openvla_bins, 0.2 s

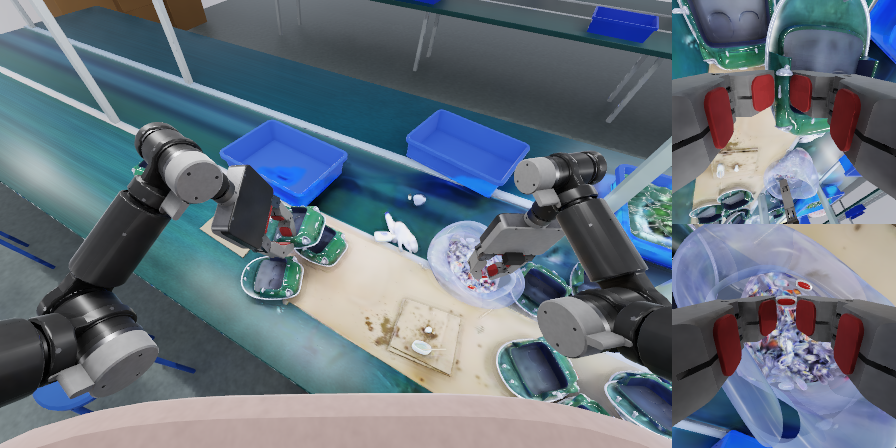R 426 144 837, -1 58 82, -100 -5 2, 20. L -124 44 768, 29 37 88, 16 -93 34, 14. Base. Camera 808, 1 -61 -79

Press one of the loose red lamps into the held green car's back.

127 123 121 128 128 128 49 128 128 128 128 128 128 31 128 128 128
